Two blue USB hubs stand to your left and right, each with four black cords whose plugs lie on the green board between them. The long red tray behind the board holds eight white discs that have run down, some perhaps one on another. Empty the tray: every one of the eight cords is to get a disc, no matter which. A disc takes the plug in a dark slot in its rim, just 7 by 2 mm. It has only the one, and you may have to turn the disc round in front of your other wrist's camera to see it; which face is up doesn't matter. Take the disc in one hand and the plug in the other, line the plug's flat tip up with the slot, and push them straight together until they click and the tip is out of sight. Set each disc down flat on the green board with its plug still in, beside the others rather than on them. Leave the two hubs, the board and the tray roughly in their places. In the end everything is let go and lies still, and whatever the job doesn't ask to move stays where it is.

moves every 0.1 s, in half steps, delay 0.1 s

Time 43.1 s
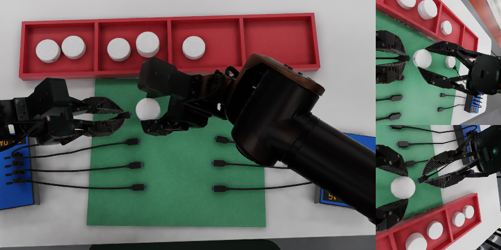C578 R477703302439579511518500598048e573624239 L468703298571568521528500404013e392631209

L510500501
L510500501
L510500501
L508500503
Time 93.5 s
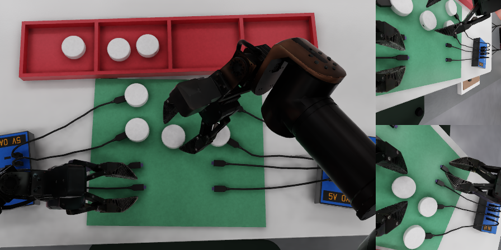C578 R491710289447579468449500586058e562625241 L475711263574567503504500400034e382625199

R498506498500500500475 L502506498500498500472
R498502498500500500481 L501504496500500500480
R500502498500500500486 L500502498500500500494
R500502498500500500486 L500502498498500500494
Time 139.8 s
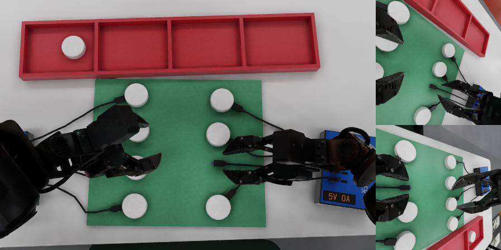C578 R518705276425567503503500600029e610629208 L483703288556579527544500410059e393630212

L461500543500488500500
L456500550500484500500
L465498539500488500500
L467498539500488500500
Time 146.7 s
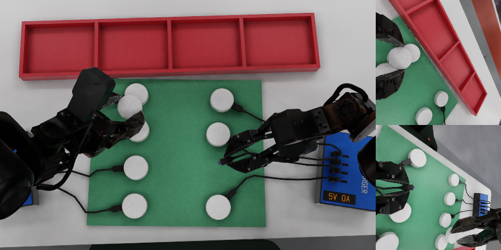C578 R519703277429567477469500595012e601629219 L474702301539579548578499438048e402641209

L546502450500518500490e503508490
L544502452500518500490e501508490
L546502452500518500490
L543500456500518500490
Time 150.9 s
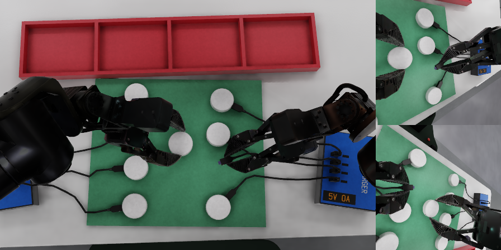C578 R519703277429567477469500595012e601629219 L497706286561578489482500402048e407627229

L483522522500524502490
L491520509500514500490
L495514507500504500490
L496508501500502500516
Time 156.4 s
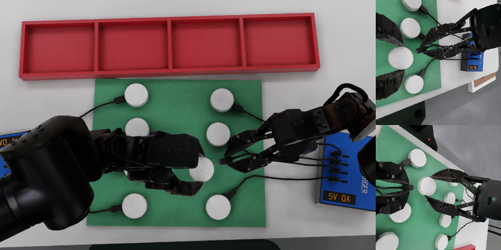C578 R519703277429567477469500595012e601629220 L508704272562578497495500400049e404631223

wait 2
R498500500
R496500499500498500490
R496500497500496500490
R494500497
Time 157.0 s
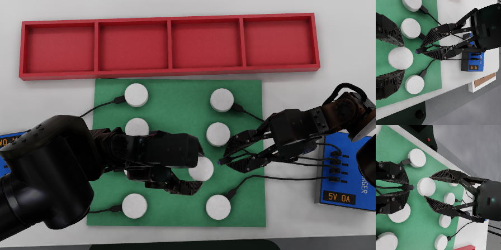C578 R518703277430567476468500595012e600630220 L508704272562579497495500400049e404631223

R494500499
R494500497
R494500497
R494500497
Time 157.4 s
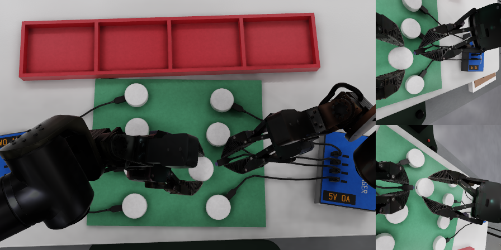C578 R517703276430567476468500595012e600630220 L508704272562579497495500400049e404630223

R496500499
R494500499
R490502497
R485502494
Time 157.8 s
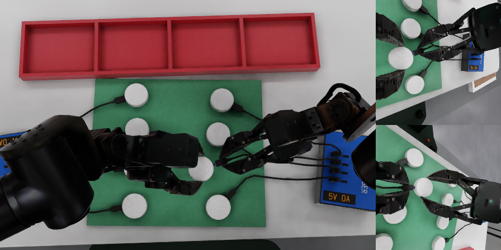C578 R517703276430567476468500595012e600630220 L508704272562579497495500400049e404630223

R487500494
R485498492
R481498492
R479498491
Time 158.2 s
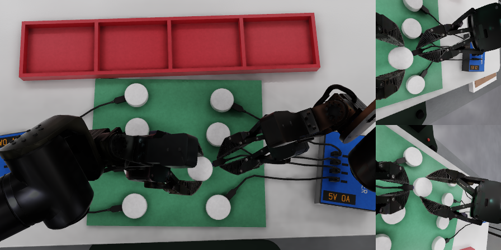C578 R515703276430568477468500595012e600630220 L507704272562579497495500400049e404630223

R487498494
R489498493
R489496493 L504498501
R489496493 L504498501
R489496493 L504498499
R489496493 L504498499
R489496493 L504498501
R489496493 L504498501
R493496495501496504520 L504496499
R497496496501496504520 L504496499
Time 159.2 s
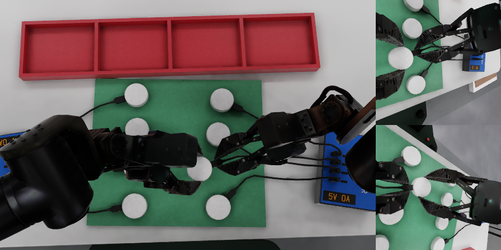C578 R514704276430568477468500595013e600630220 L507704272561579497495500400049e404630223

R502498498498498502517 L504498501
R512502502498502500507
R513490504
R513480504
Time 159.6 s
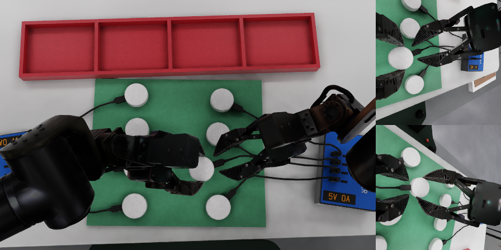C578 R515703275430567476467500594030e601630220 L508704272562579497495500400049e405631224

R515476506502514498500 L510504501500492502490
R517474510502524498500 L525508503500486502490
R519480504500530498500 L544514494498480498490
R517486504500534498500 L550522493498474498490
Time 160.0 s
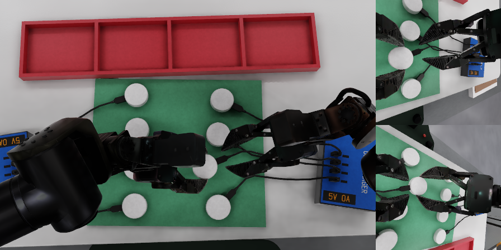C578 R518698277428568485479500598030e606627216 L511705274561579502503501400049e407633223

R518486500500534498500 L533528492498478498490
R518484500500534498500 L519528489498482498490
R520476497500534498500 L503526494498488500490
R524468497500534498500 L505518491
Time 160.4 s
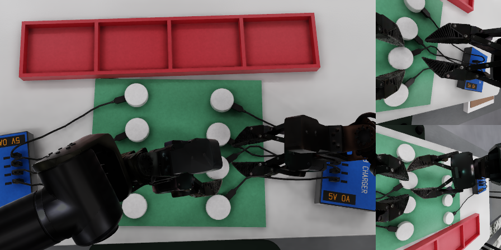C578 R522695279428569507509500600030e615622207 L516711273560579511518500402049e411639221

R526460497500534498500 L502508498500500500514
R528456496500536498500 L500504498500500500511
R528456496500536498500 L500502498500500500509
R528458496499534496500e524476465 L500502498
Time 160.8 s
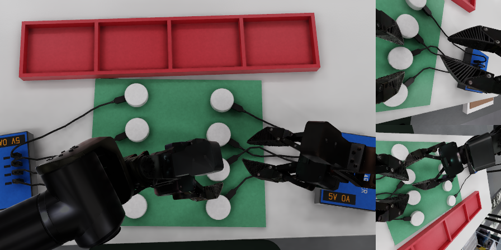C578 R527687279432570523533501595030e621617201 L517711273561579512519500402057e412640220

R520466497500526498500e515484474 L497490496
R514472496502518500500 L496478497
R510488497500508498500 L480460499500496498500
R504498497 L462448501502494498500
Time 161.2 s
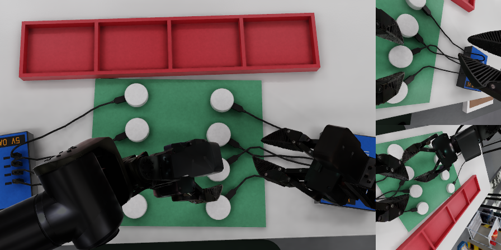C578 R531681279438570534548500588030e624613196 L516708272561579511519500402059e410639220

L444454503502494498500
L438464502500494498500
L460484503
L462484503500496498500
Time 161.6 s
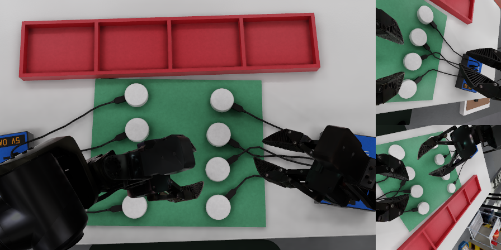C578 R531681279438571534548500588030e624613196 L505700274561578515524500403059e400634216

L448480501500494498500
L433476509502492500500
L438474506502492498500
L442476504501492496500
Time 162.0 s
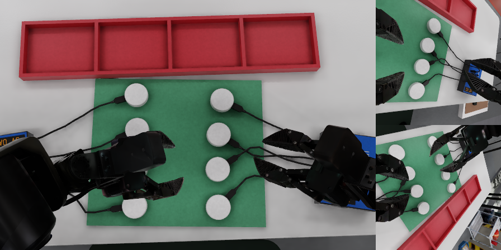C578 R531681279438571534548500587030e624613196 L494695274562577518528500404059e393630211

L442480504500492498500
L446482503500494498500
L448480505502494498500
L450482505502492498500e473482467
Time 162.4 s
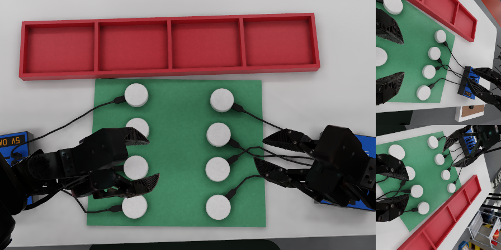C578 R531681279438571534548500587030e624613196 L484692276562576521532500405059e386626206

L452482504500492498500e476484469
L456484502500494498500
L456484502502494498500
L460486501500492498500
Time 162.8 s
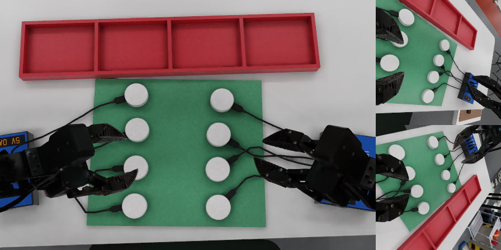C578 R531681279438571534548500587030e624613196 L473687277562574525538500407059e380621199

L462488501500492498500
L466486502502494498500
L466490502502492500500
L468490502500492500500
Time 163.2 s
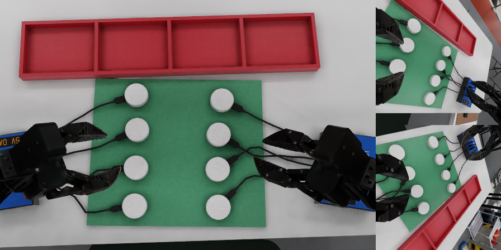C578 R531681279438571534548500587030e624613196 L467685278562573529542500409059e377617195

L472490500500494498500
L482494500
L484498498500496500500
L484496500500494498500
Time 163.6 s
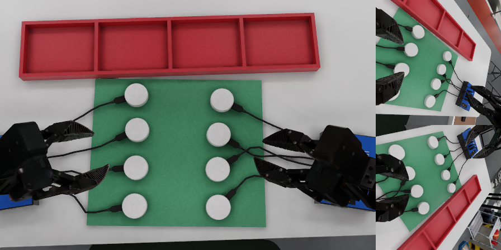C578 R531681279438571534548500587030e624613196 L462683278561572532546500411059e374612193

L484496500
L486498500500496500500
L486496500500494500500
L486496500
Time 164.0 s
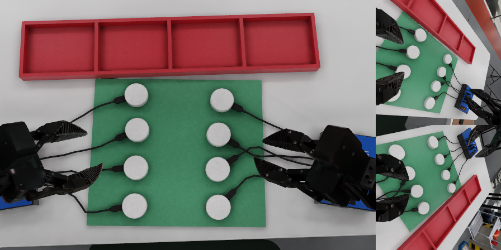C578 R531681279438571534548500587030e624613196 L460682278561572534549500413059e373610191

L490498499502498498500
L492498499502496498500
L492502497
hold
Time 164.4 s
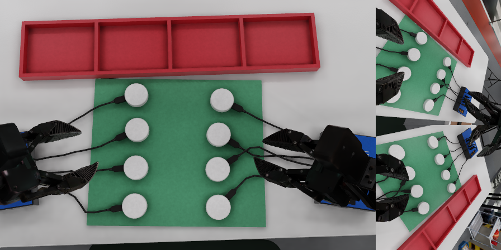C578 R531681279438571534548500587030e624613196 L458681279561571536551500414059e372608190

hold
hold
hold
hold
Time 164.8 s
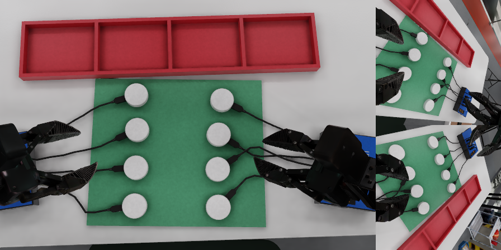C578 R531681279438571534548500587030e624613196 L457681278561571537551500414059e372608189

hold
hold
hold
hold
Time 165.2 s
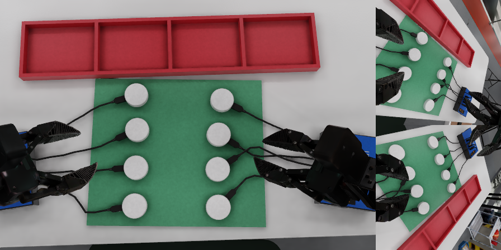C578 R531681279438571534548500587030e624613196 L457681278561571536551500414059e372608189

hold
hold
hold
hold
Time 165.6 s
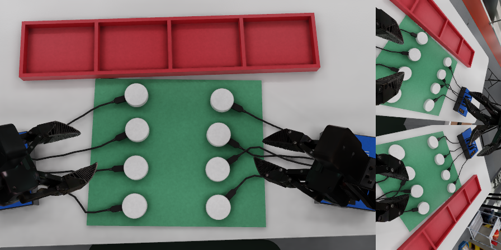C578 R531681279438571534548500587030e624613196 L457681278561571536551500414059e372608189

done
